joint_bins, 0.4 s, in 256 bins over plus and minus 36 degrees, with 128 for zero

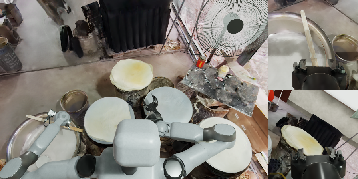R joints -150 -29 94 135 66 -18 58, 522 -103 940, 94 25 -25, 35 -77 53, 71. L joints 149 -8 -104 -115 -141 -2 -72, 359 595 795, 27 49 -83, 91 -41 5, 68. Camera -127 -36 2014, 55 3 -83, 4 -100 -1

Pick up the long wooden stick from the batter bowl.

126 119 128 124 128 127 134 202 128 136 129 136 122 121 122 197
